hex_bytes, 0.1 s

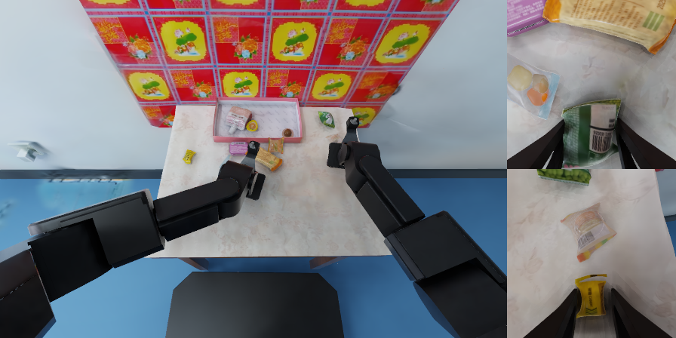R 272 585 374, 9 86 50, 99 -1 -15, 34. L -9 586 278, 10 94 33, 95 1 -32, 48. Base. Camera 600, 1 87 49, 100 -2 0

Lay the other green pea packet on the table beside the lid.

800800800800800800A7780D7F57E27FC807806F7E800800800
